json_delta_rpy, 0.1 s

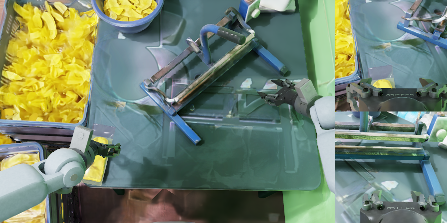R 608 -342 78, 57 38 -73, 61 -79 6, 65. L 415 212 135, 46 -18 -87, -34 -94 1, 102. Camera 115 14 1306, 32 -1 -95, -2 -100 0

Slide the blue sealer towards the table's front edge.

{"right": {"position": {"x": 11.4, "y": -13.0, "z": -0.3}, "rotation": {"roll": -1.9, "pitch": 0.0, "yaw": 0.0}}, "left": {"position": {"x": -14.0, "y": 8.9, "z": -4.7}, "rotation": {"roll": 0.5, "pitch": 0.6, "yaw": 1.5}, "grip": 1.00}}
